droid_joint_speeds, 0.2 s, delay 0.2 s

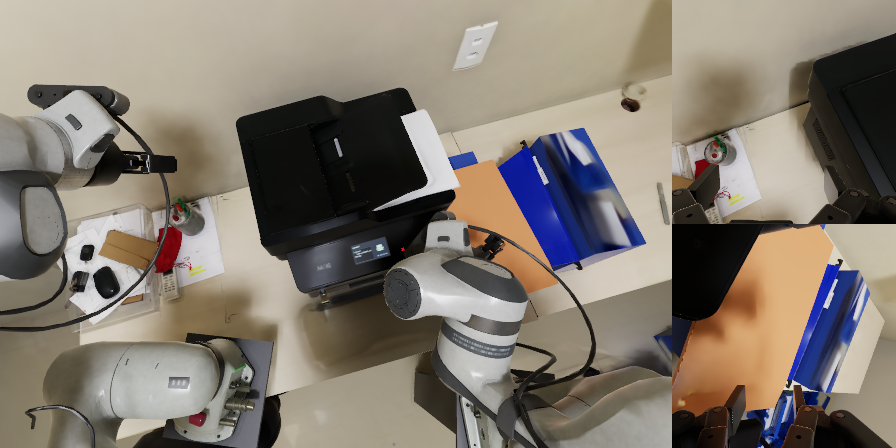R joints 33 -31 16 -169 -43 119 27, 294 -260 392, 41 -59 -69, 55 -44 71, 44. L joints 5 -62 6 -160 0 126 8, 354 395 587, 48 -3 -88, -1 -100 3, 88. Camera 71 2 1114, 34 9 -93, 10 -99 -5

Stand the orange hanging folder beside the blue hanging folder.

[0.05, 0.57, 0.69, -0.01, -0.40, -0.14, 1.06, 0.50, 0.00, 0.00, 0.00, 0.00, 0.00, 0.00, 0.00, 0.00]
